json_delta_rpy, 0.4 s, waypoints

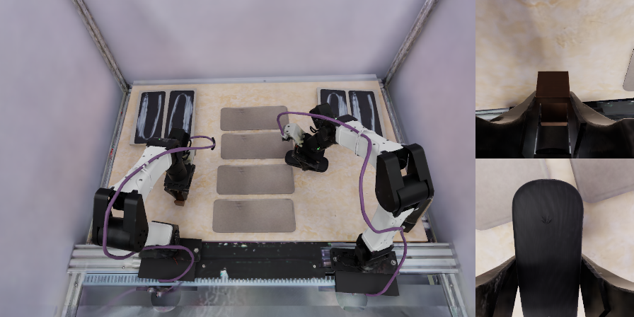R 322 -132 71, 8 44 -89, 97 -25 -4, 57. L 166 287 80, 2 0 -100, -9 -100 0, 27. Camera -190 39 984, 48 7 -87, 7 -100 -4

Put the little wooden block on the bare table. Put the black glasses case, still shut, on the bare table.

{"right": {"position": {"x": -92.5, "y": -88.0, "z": 12.8}, "rotation": {"roll": 2.1, "pitch": -3.1, "yaw": 0.5}, "grip": 0.50}, "left": {"position": {"x": -24.0, "y": 35.9, "z": -47.4}, "rotation": {"roll": -0.4, "pitch": 0.3, "yaw": 10.7}, "grip": 0.16}}
